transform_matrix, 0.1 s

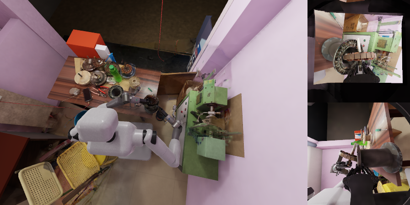R 297 -273 160, 67 75 -1, -1 0 -100, 12. L 316 -205 216, 13 -73 -67, 16 -65 74, 16. Camera -7 -251 1241, 30 1 -95, 5 -100 1
right matrix: 0.746 -0.014 0.666 0.297 -0.666 -0.002 0.746 -0.273 -0.009 -1.000 -0.011 0.160; gripper: 0.012
left matrix: 0.979 0.158 0.126 0.316 0.200 -0.651 -0.733 -0.205 -0.034 0.743 -0.669 0.216; gripper: 0.016

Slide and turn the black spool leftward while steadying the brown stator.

right matrix: 0.803 -0.013 0.596 0.304 -0.596 -0.004 0.803 -0.267 -0.008 -1.000 -0.011 0.161; gripper: 0.000
left matrix: 0.963 0.203 0.179 0.314 0.269 -0.638 -0.722 -0.198 -0.032 0.743 -0.669 0.216; gripper: 0.000
